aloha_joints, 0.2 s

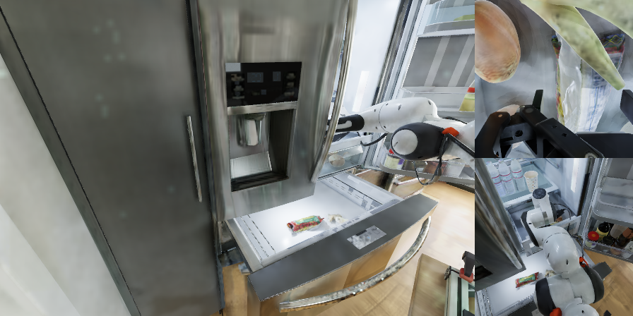R joints -38 60 5 -51 -10 131 -21, 713 -521 295, 26 -27 -93, 19 96 -22, 81. Camera 278 554 768, 65 -62 -43, -70 -72 -2
[-0.656, 1.040, 0.084, -0.885, -0.177, 2.284, -0.373, 0.91]

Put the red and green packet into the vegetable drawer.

[-0.685, 0.915, 0.118, -0.958, -0.137, 2.212, -0.428, 0.91]
